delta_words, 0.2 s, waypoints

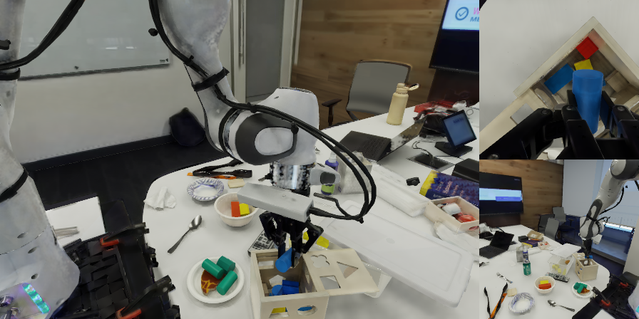R 102 461 447, 1 98 -21, -79 13 60, 27. Camera 651, 0 45 89, 100 0 0

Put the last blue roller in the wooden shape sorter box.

R down 70 near 10 tipnear 4 close 27
